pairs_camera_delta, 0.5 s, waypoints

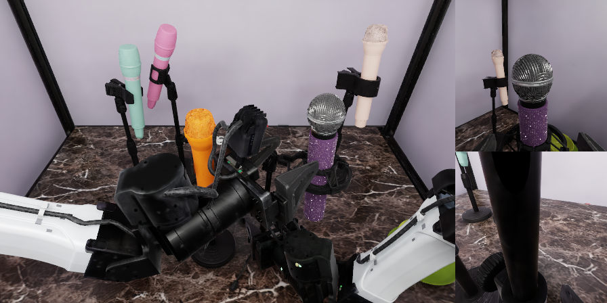R 72 150 657, -39 -42 82, 92 -25 31, 55. L 86 7 419, 80 -51 31, 57 48 -67, 70. Camera 648, -1 -77 -64

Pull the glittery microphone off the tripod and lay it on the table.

R: position x=+0 y=+2 z=+2 rotation rx=+0.5 ry=+1.3 rz=-1.5 grip=+1 | L: position x=+58 y=-33 z=+29 rotation rx=-0.5 ry=+1.5 rz=+0.9 grip=-1
